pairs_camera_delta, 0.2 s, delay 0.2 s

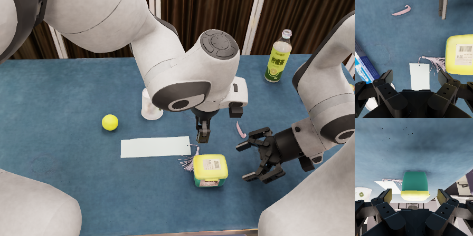R 173 120 790, -80 41 43, 4 76 -65, 85. L 61 15 803, -4 44 90, 0 90 -44, 85. Camera 747, 3 -65 -76

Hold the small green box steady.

R: position x=+1 y=+0 z=+1 rotation rx=-0.2 ry=-0.1 rz=+0.0 | L: position x=+9 y=+51 z=-42 rotation rx=+9.5 ry=-0.5 rz=-0.8
